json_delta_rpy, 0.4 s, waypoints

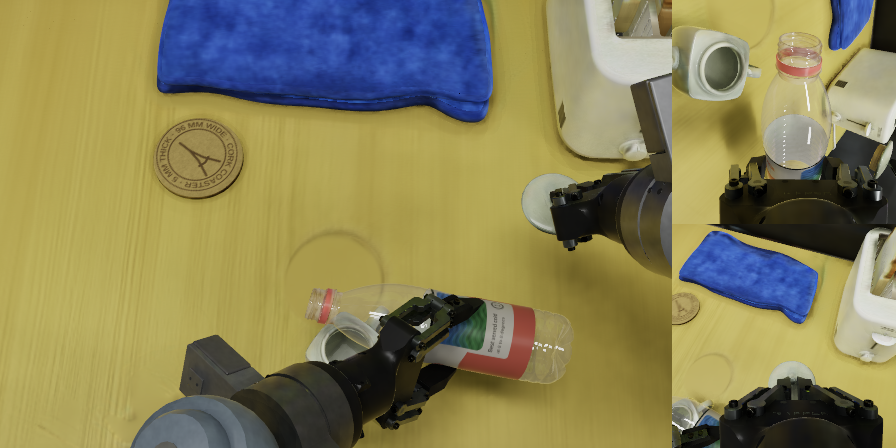R 463 -121 209, 47 18 -87, 34 -94 -1, 8. L 371 -54 126, 52 -63 -58, 62 -19 76, 60. Camera 115 42 932, 40 2 -92, 5 -100 0

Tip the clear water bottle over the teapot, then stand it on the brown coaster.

{"right": {"position": {"x": 0.2, "y": -0.2, "z": 0.2}, "grip": 0.00}, "left": {"position": {"x": -0.6, "y": -18.0, "z": -14.6}, "rotation": {"roll": -2.1, "pitch": 5.3, "yaw": 4.5}, "grip": 0.48}}
